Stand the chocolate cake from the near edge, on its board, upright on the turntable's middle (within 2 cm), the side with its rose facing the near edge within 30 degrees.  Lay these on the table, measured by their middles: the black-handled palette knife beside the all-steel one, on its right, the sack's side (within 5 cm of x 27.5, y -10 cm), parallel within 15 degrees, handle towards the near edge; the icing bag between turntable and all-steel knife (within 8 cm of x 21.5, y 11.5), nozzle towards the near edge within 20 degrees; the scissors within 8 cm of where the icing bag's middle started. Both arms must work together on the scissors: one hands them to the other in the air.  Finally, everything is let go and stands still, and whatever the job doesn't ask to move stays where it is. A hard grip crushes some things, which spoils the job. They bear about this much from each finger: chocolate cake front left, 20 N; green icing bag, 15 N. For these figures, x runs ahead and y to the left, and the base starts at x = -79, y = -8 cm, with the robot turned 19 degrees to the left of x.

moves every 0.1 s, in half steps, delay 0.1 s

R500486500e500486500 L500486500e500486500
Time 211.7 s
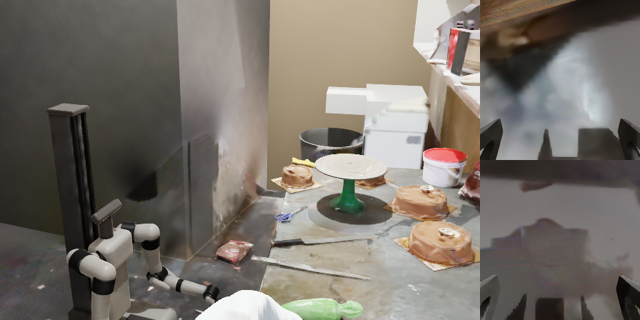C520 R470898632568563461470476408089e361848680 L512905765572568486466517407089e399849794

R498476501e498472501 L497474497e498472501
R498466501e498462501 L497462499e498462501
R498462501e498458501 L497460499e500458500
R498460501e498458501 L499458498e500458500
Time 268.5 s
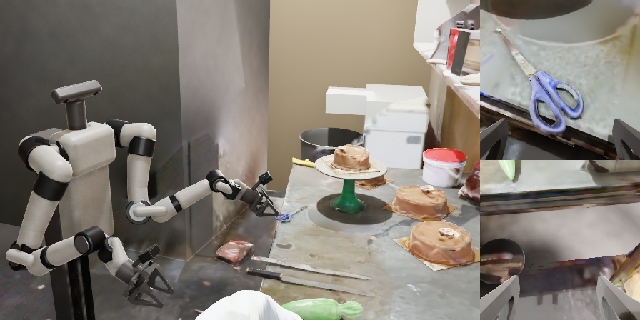C520 R456700530583549475471500404059e345697579 L535709684582553522525501403080e416695651

L518494510499484498500e522482494
L508494502
L503494501
L503496501
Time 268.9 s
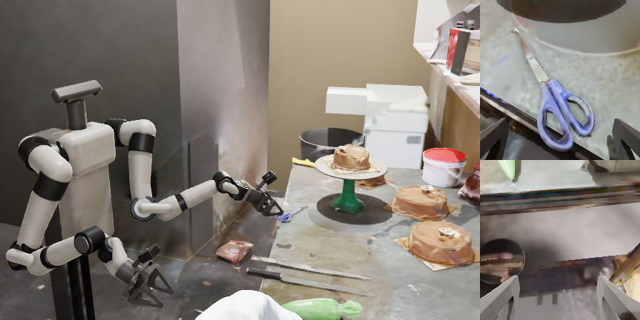C520 R456700530583549475471500404059e345697579 L537709685580553527532500405080e420691648

L503496501
L503496501
hold
hold
hold
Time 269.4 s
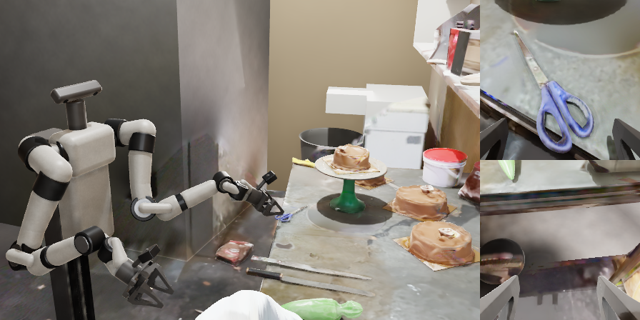C520 R456700530583549475471500404059e345697579 L537709685580553527532500405080e420691648

hold
L505502501
L511504498500498500500
L511504498
L510504497
L509506499500498500500
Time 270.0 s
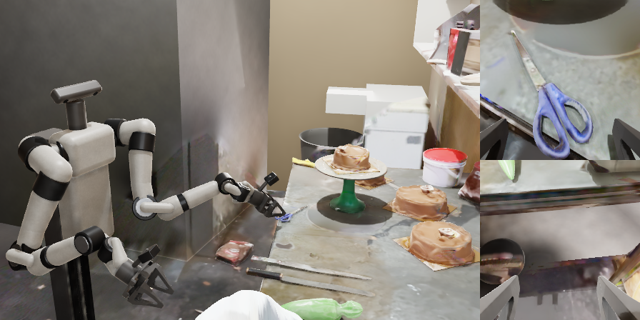C520 R456700530583549475471500404059e345697579 L539710685580553527533500405080e421690648

L507508500
L509506499
L507508500500498500500
L505510501
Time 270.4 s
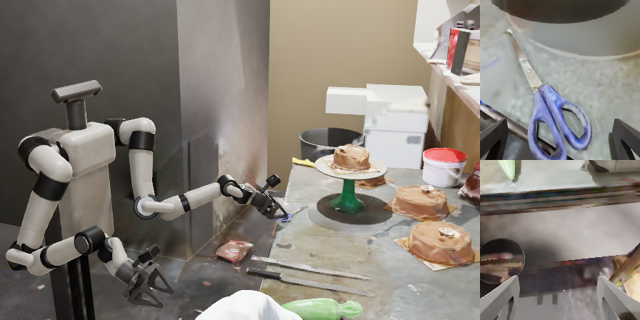C520 R456700530583549475471500404059e345697579 L541712685580553528534500406080e422690648

L504510500
L504510502
L503510501
L502510503
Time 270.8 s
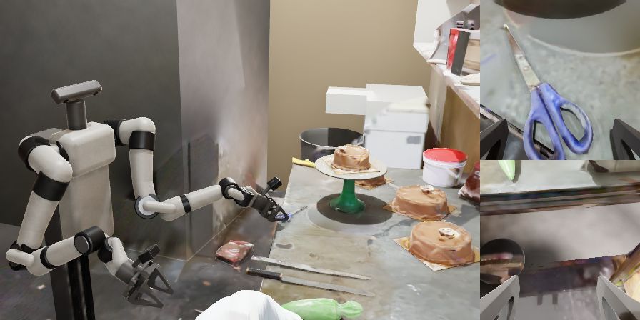C520 R456700530583549475471500404059e345697579 L541715685580553529534500406080e423689648

L503510501
L501510502
L501510502
L501510502
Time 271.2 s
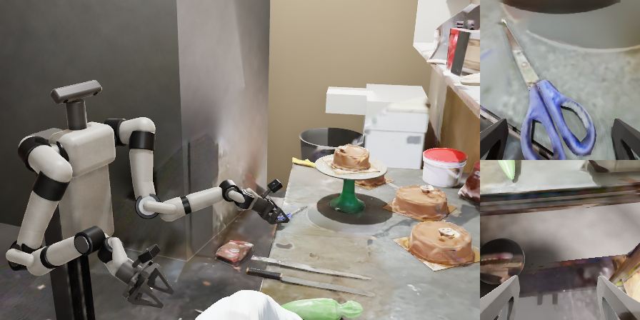C520 R456700530583549475471500404059e345697579 L542717685580553528534500406080e423690649

L501510502e500494493
L500510500e500494493
L499510498
L498514492
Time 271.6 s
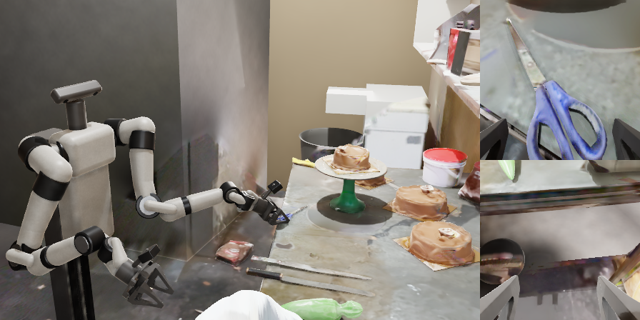C520 R456700530583549475471500404059e345697579 L542718687580552530535501406080e423689649

L496518493
L496522493
L500500500500500500500
L500500500
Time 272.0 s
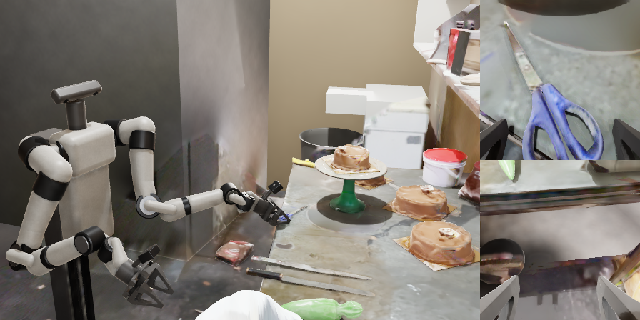C520 R456700530583549475471500404059e345697579 L543718686581551530534501406080e424689649

hold
L497504499
L497506499498500501492
L497504499498500501492
L497504499500500500485
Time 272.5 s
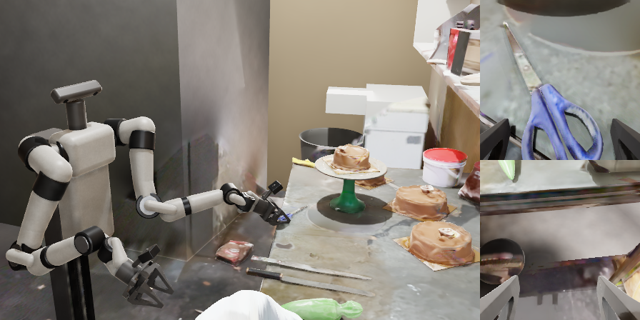C520 R456700530583549475471500404059e345697579 L543718686581551530534501406073e424689649

L497504499500500500485
L499500498500500500485
L499500498500500500485
L500500500500500500485
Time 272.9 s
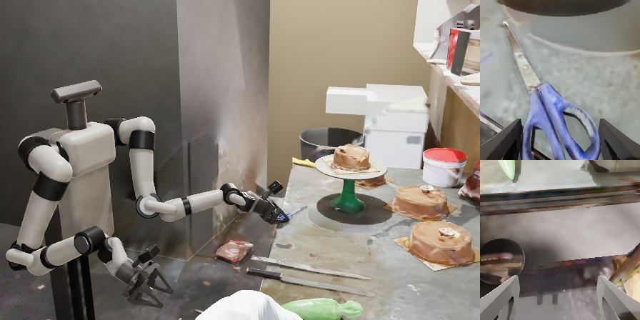C520 R456700530583549475471500404059e345697579 L543718686581551530534501406058e424689649

L500500500500500500485
hold
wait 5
L497480499
L496458498499500503490
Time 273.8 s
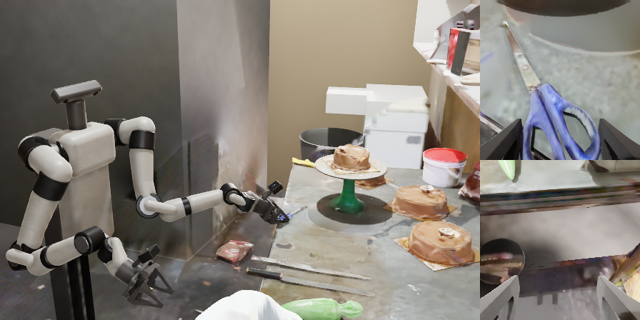C520 R456700530583549475471500404059e345697579 L543718686581551530534501406058e424689648

L496434498499500503490
L503414489497504499490
L507410481498516497490
L508420479500526496490
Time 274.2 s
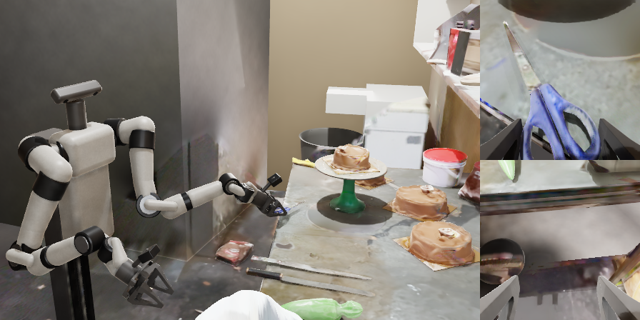C520 R456700530583549475471500404059e345697579 L542708684580555525530499405058e424690650

L505440478502538496490
L501456478503546498490
L500460477503552498490
L503456475503554498490
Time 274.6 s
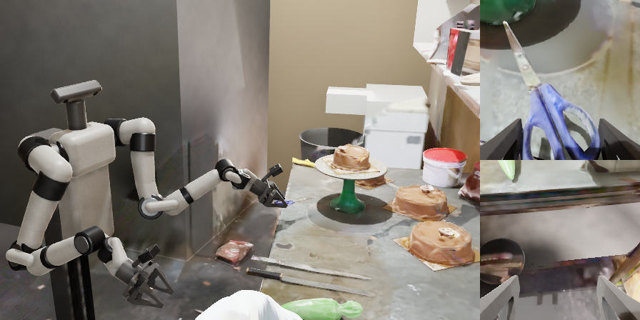C520 R456700530583549475471500404059e345697579 L542700678584555497498498400058e425694661

L504460476504546495490
L504462479504536495490
L502474485502520496490
L500480493502506496490
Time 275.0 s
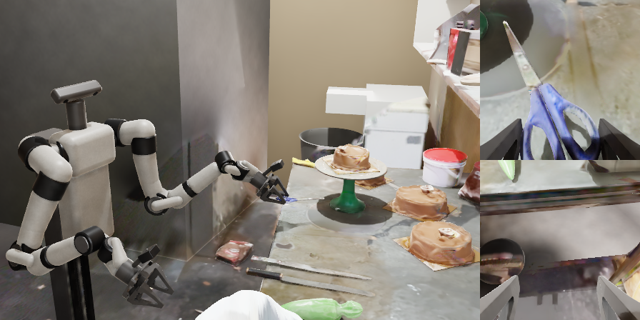C520 R456700530583549475471500404059e345697579 L543695675581554477473499404058e427697674

L500484493
L500484493e503498510
L500486493e503498510
L501486497
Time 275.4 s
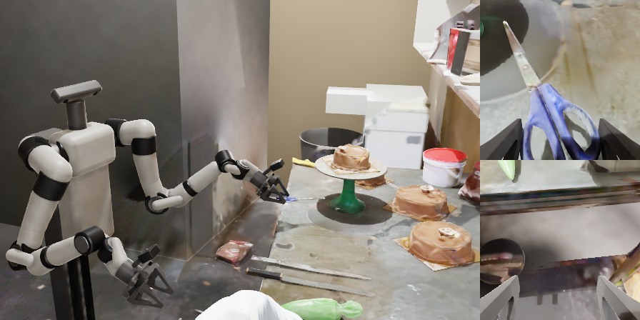C520 R456700530583549475471500404059e345697579 L543695674581554476472499404058e427697676

L501490497
L501492497
L500494500
hold
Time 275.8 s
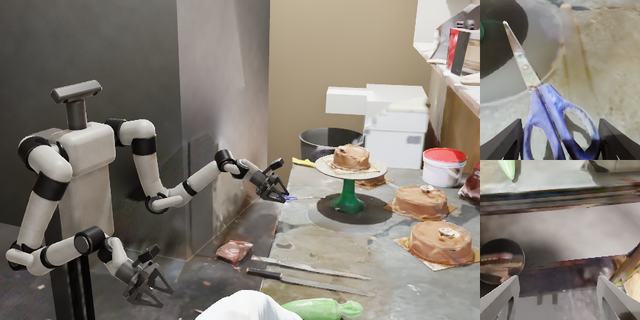C520 R456700530583549475471500404059e345697579 L543694674581553476472500404058e427697676

hold
hold
hold
B498503504
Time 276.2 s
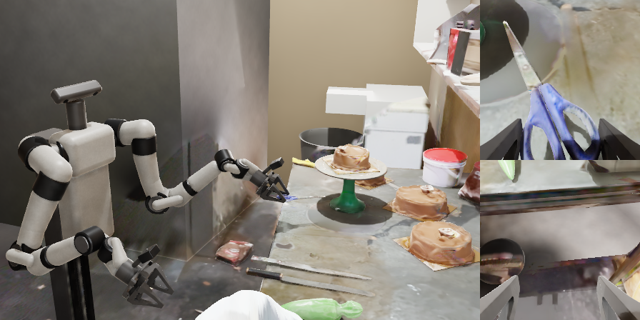C520 R456700530583549475471500404059e346697580 L543694674581553476472500404058e427697677

B497508508
B495513511
B494516511
B493518513
B493518513
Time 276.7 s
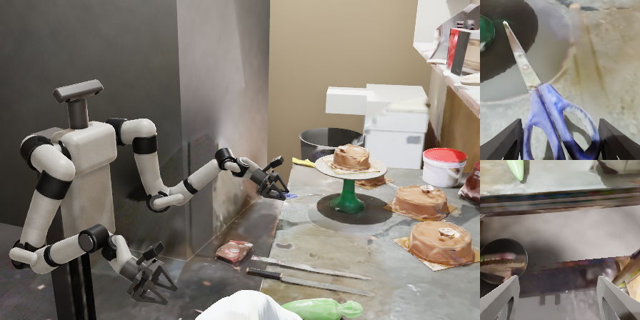C520 R459700535584549477473500404059e348697582 L543693681582553478474500403058e427697681

B494518513
B494518513
B494518513
B493518513
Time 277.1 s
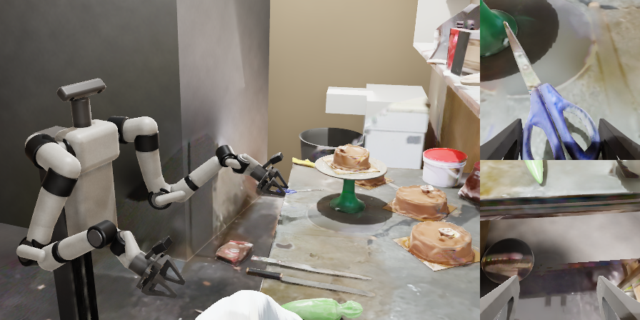C520 R464700543584549479476500403059e351697587 L544693691582553480477500403058e428697688

B493518513
B493518513
B494518513
B494518512
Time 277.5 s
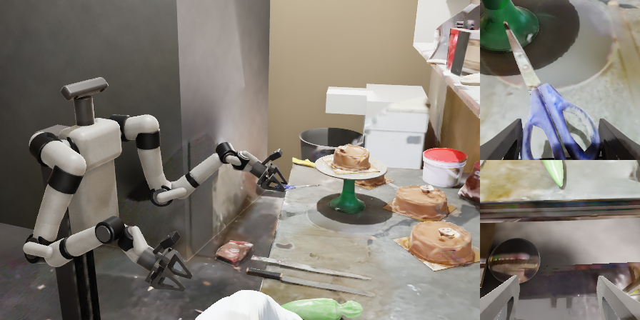C520 R468700551585549482479500402059e354697591 L544693701583553483480500402058e428697694

B494518512
B493518513
B493518513
B493518513
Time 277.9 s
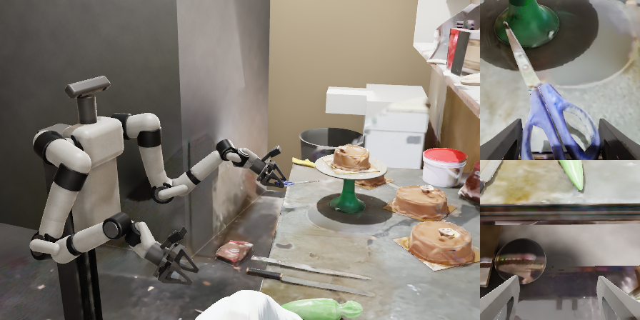C520 R472700558585549484482500402059e357697595 L543693710583553485483500402058e428697701

B494518513
B494518513
B494518513
B493518513
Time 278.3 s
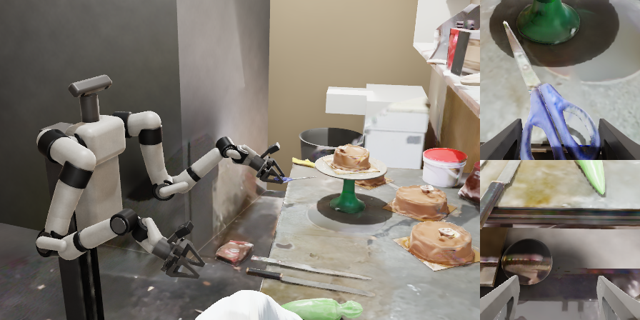C520 R476700566586549486485500401059e359697600 L543693720584553487485500401058e427697707

B493518513
B493518512
B494518512
B494518512
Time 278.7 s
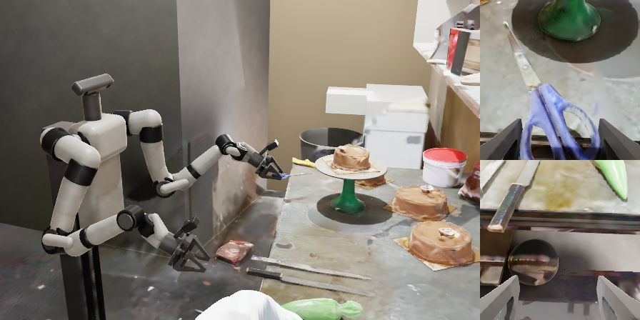C520 R479700574586549489487500401059e362697604 L542694730584553490488500401058e427697714

B494518513
B494518513
B494518513
B493518513
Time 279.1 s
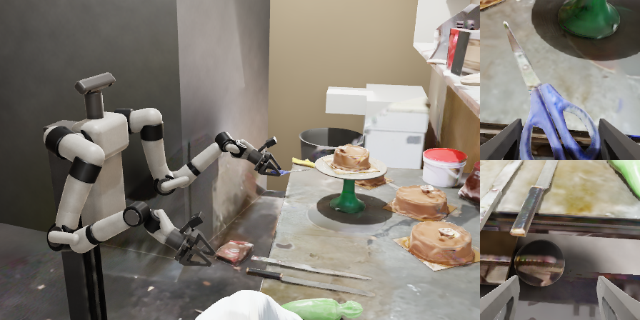C520 R482700582587549491490500400059e365697609 L541694739584553492491500400058e426697720

B493518513
B493518513
B494519513
B494519513
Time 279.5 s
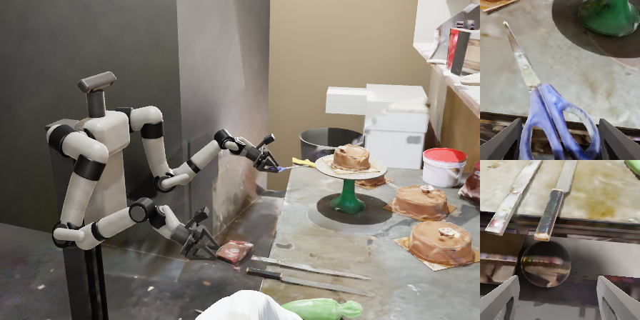C520 R486700590587549494493500400059e367697614 L539694749585553495494500400058e426697726

B494519513
B500512513
B506506513
B512500512
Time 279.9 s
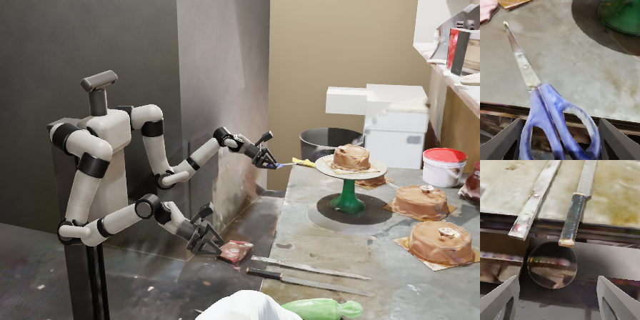C520 R489700597587549496496500400059e370697617 L538694758585553497497500400058e425697731

B516497512
B518495512
B519494513
B519494513
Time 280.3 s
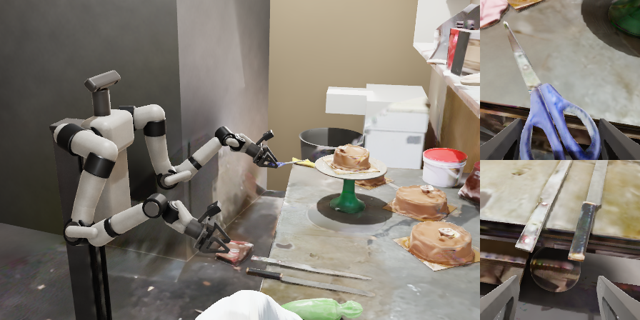C520 R495700599587549499499500400059e375697616 L540694761585553499499500400058e428697732

B519494513
B518494513
B518494513
B518494513
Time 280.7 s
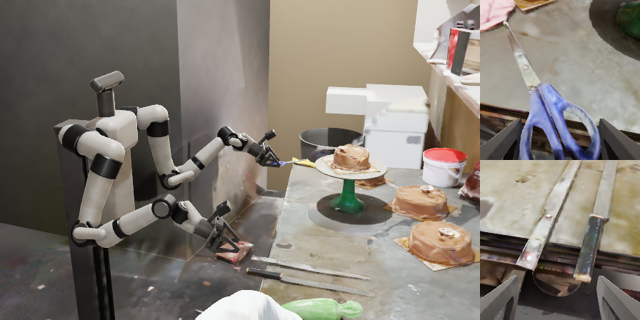C520 R502700600587549501502500400059e382697614 L542694763585553502502500400058e431697731

B518494513
B518494513
B518494512
B518494512
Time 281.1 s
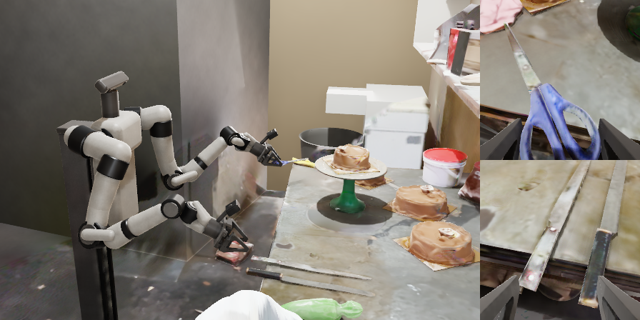C520 R509700601587549504504500400059e388697611 L544694766585553504505500400058e434697730

B518494513
B518494513
B518494513
B518494513
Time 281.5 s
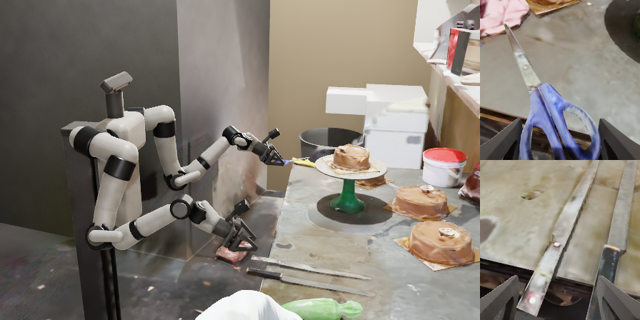C520 R516700603587549506507500400059e395697609 L546694768584553507508500400058e437697729

B519493513
B519493513
B519493513
B518494512
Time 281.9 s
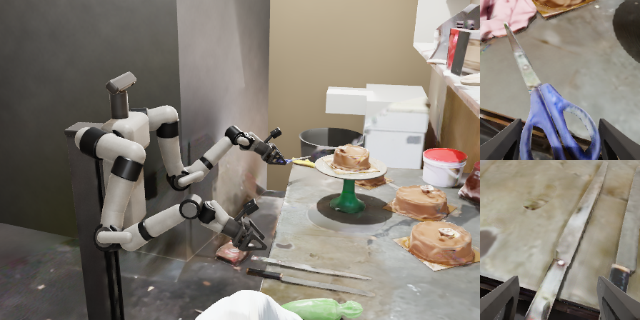C520 R523700604587549509510500401059e402697608 L549694770584553509511500401058e440697728

B518494512
B518494512
B518494513
B518494513
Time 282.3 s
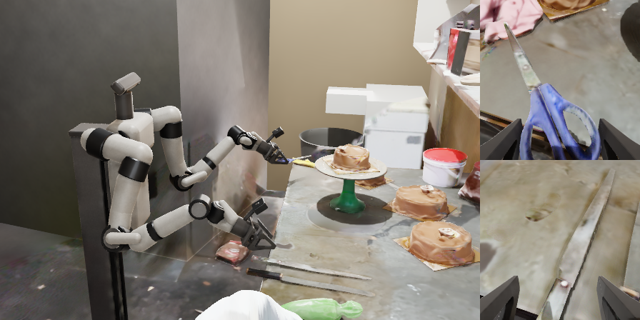C520 R529700606586549511513500401059e408697606 L551694772584553511514500401058e444697728

B518494513
B518494513
B518493513
B518493513
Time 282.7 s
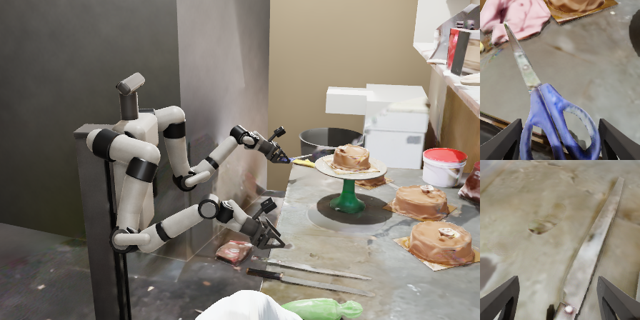C520 R536700608586549513516500401059e415697604 L552694775584553514517500401058e447697727

B518493513
B518494513
B518494513
B518494512
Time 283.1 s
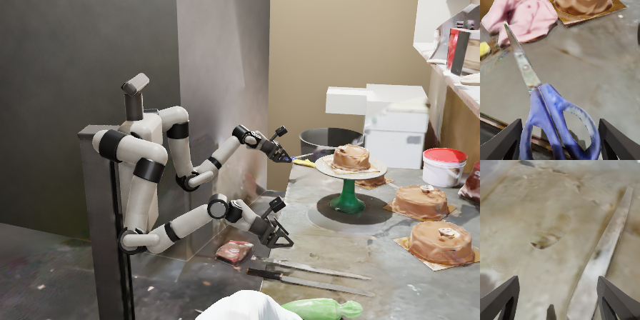C520 R543700610586549516518500402059e421697603 L554694777583553516519500402058e450697727

B513495508
B509496505
B504497502
hold
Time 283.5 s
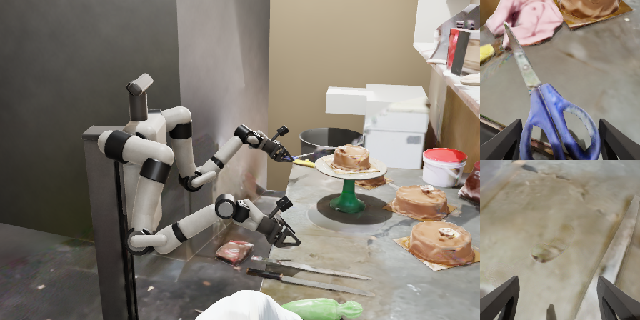C520 R547700611585549517520500402059e426697602 L556694779583553518521500402058e452697726

hold
hold
R503500478500502504526
R504500458498504508526
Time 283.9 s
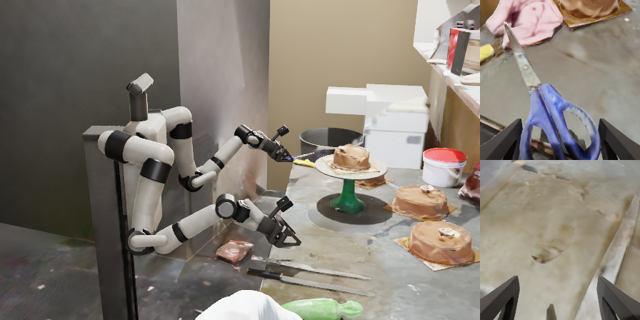C520 R546700610585550517520500402071e427696601 L556694779583553518521500402058e452697726

R506500426499506514513
R509498413499504518500
R510496399497506518500
R509494401497506518500
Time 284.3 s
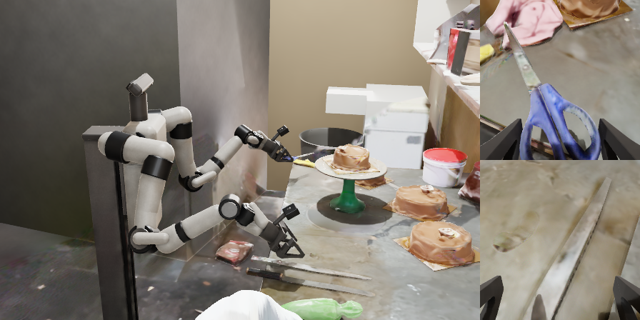C520 R548701593579560513515501401084e431691595 L556694779583553518521500402058e452697726

R508496397497506518500
R508496395497506518500
R508494395497506518500
R508492395497508518500
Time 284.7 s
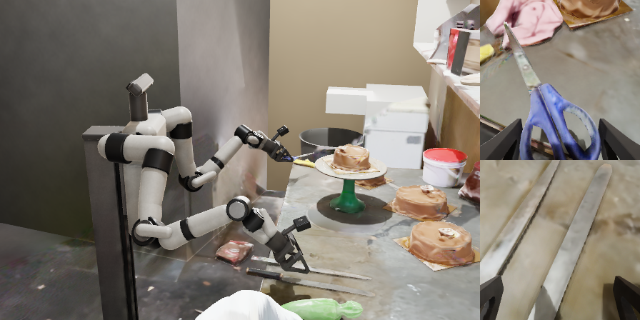C520 R549702572571570509511502401084e437679586 L556694779583553518521500402058e452697726

R510492397495506520500
R510492395495506520500
R510484395495508516500
R511480401497508514500
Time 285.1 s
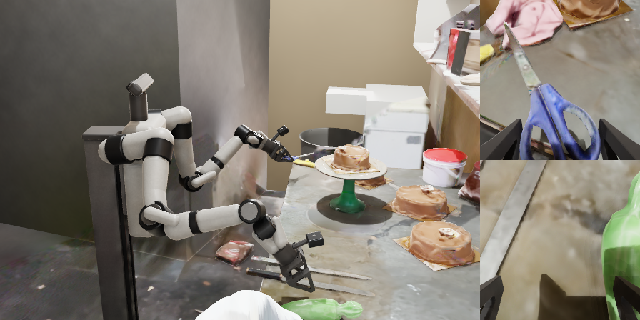C520 R550703551559581504505501400084e445664580 L556694779583553518521500402058e452697726

R510484427499504510500
R509484447498502506500
R509488477
R506492498
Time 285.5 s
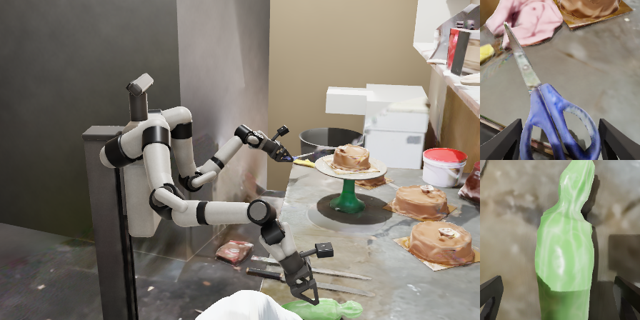C520 R551701538554584500502499400084e451653579 L556694779583553518521500402058e452697726

R506496508
R502500508
R502502508
R502500506
R502502506
R502500504
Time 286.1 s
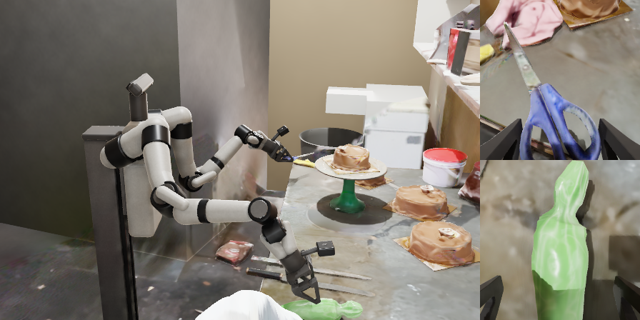C520 R552701539555584501502500400084e452652579 L556694779583553518521500402058e452697726

hold
hold
hold
R508514498500502500500
R514528493498504500500
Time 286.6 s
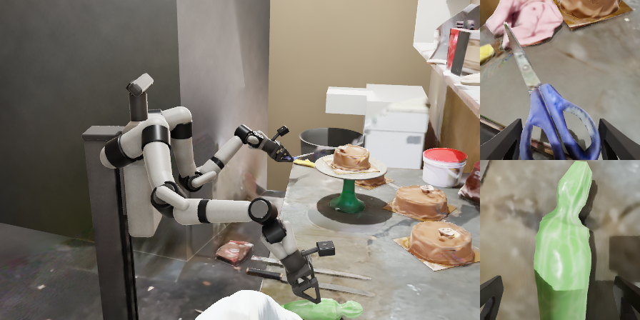C520 R553701539555584501503500400084e453652580 L556694779583553518521500402058e452697726

R512542495
R510542497500504500500
R508538498
R506536496
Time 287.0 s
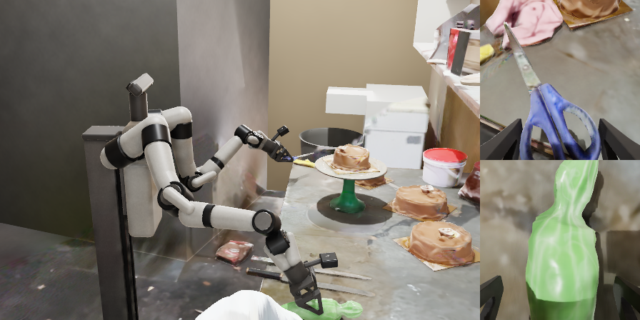C520 R554711539554584501502501400084e457654584 L556694779583553518521500402058e452697726

R506532494
R506526494
R504510498500502500495
R502498498500502500495
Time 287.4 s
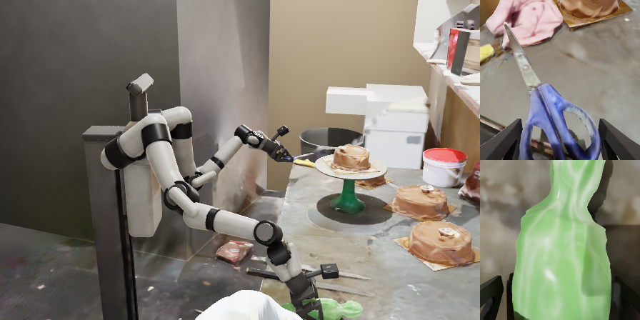C520 R555718539554584501501500400082e460654587 L556694779583553518521500402058e452697726

R502492492498502498494
R498496492498502500494
R498496494500502500494
R498496494500502500494
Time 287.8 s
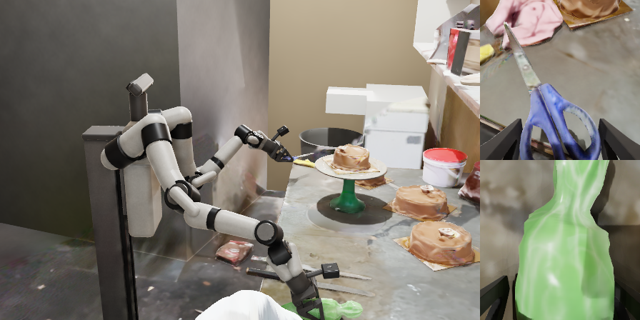C520 R556717539554584501501500400073e460654587 L556694779583553518521500402058e452697726

R498498494500502500494
R498498494500502500494
R498500496500500500494
R500498500500500500494
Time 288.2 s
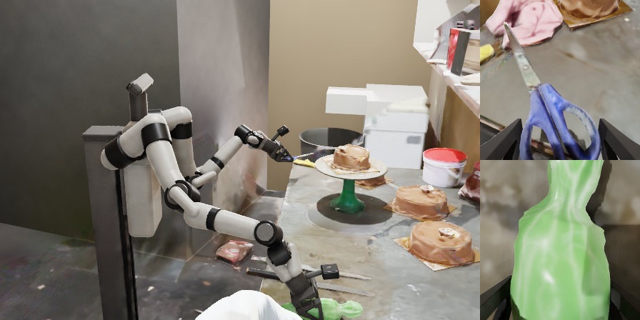C520 R555717539554584501501500400063e460654587 L556694779583553518521500402058e452697726

R500498500500500500494
R500498500500500500494
R502498500500500500494
R500498500500500500494
